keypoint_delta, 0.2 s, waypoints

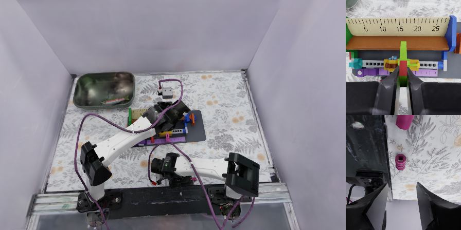R 86 898 165, 22 98 -1, -12 3 99, 48. L -36 754 406, -12 68 72, 99 6 11, 8. Camera 966, 1 88 48, 100 -1 0

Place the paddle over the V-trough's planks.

R500510490511501505509496514 L510513499505504495521507497
